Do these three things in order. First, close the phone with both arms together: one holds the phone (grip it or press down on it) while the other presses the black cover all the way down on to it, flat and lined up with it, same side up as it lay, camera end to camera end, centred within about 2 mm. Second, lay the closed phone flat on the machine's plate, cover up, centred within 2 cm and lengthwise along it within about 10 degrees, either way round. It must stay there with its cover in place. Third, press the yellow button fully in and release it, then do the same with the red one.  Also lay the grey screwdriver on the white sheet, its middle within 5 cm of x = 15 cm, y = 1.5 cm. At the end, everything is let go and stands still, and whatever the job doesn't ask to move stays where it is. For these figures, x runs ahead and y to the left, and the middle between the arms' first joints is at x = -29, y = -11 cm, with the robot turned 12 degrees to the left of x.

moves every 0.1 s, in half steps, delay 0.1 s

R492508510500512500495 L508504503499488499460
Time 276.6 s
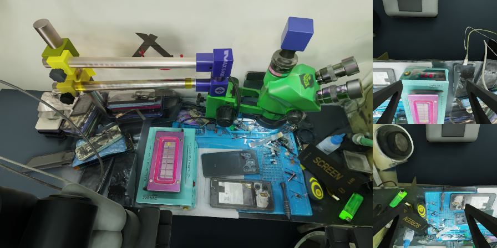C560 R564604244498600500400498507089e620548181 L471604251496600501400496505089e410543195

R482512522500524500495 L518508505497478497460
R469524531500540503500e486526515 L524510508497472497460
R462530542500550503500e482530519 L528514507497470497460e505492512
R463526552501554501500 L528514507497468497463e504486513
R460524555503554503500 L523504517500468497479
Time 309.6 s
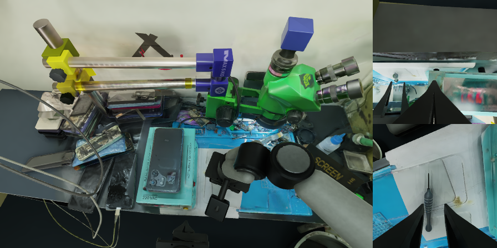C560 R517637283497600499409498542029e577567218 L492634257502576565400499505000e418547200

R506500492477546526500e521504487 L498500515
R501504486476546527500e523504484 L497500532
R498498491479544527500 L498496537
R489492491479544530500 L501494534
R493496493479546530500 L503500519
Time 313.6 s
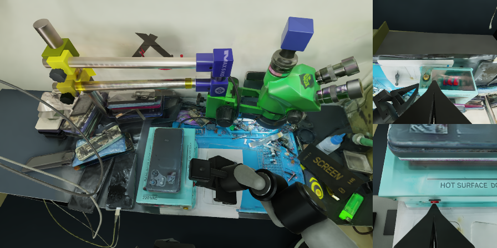C560 R498634280430571504506501600000e577584200 L485620248501591542400499506000e415524198

R483500499
R486500499 L499502496
R486498496 L499502496e504490504
R486498496 Le504490504
R486498496 L501496504
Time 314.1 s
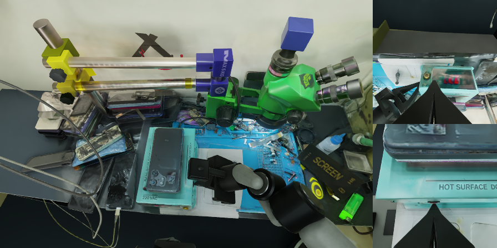C560 R498634281430572504507501600000e576584201 L486620248501591542400499506000e415524199

R486498496 L501498504
R486498496
R486498496
R486498496
R486498496
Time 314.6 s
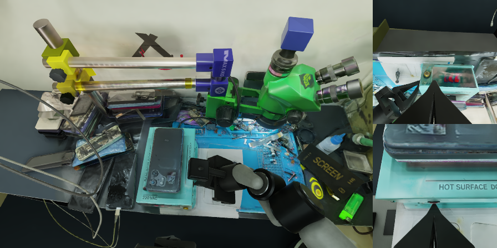C560 R498634281430572504507501600000e576584201 L486619249502590543400499506000e415523199

R486498496
R486498496
R486498496
R486498496
R510496496501496501540 L500500500500500500540
R533492495501496501540 L499500499500500500540
R556474493501498501540 L500500500500500500540
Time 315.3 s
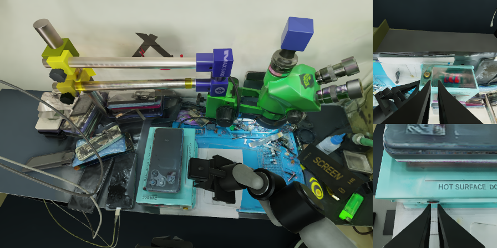C560 R498633280430571504506500600019e578584200 L486619249502590543400499506020e415523199

R578462497500500497531 L500498500500500500530
R578452494499500499518 L500500500500500500517
R575446494499500499507 L499500501500500500507e507486507
R558460496 Le508484509
R541478495 L501494507
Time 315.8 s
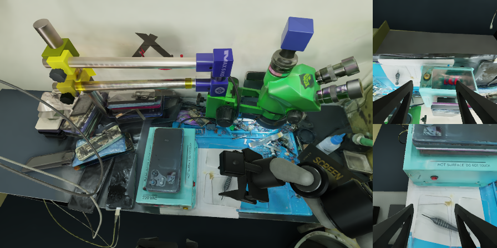C560 R514621280429570504505499600059e589580196 L485620248502591542400499505059e416522200

R520492495 L504496504
R510498499
R504502499
R504502499
R504502499 L497502497
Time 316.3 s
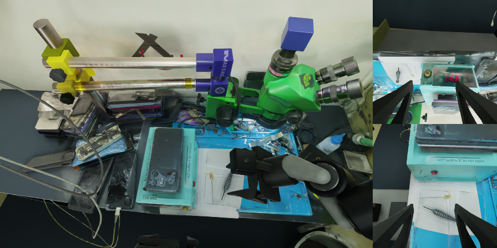C560 R517618279429571504505500600059e592579195 L486619249502590543400499506059e416522200

R503502500
hold
hold
hold
hold
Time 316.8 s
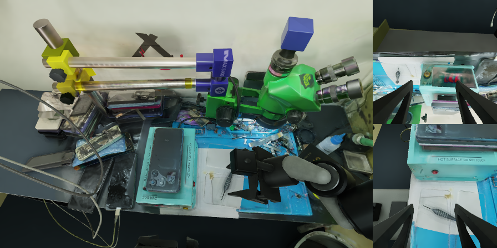C560 R518619279430571504505500600059e592579195 L486619249502591542400499506059e416521200

hold
hold
hold
hold
hold
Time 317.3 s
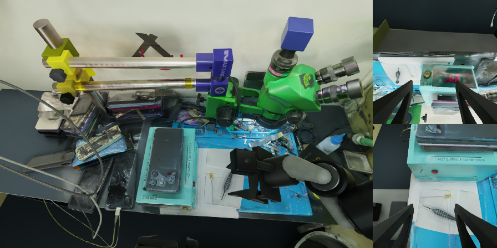C560 R518618279430571504505500600059e592579195 L486619249502591542400499506059e416521200

hold
hold
hold
hold
hold
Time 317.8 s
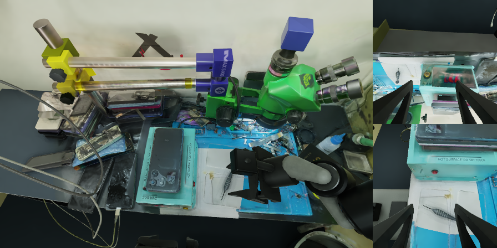C560 R518619279430571504505500600059e592579195 L486619249502591542400499506059e416521200

done
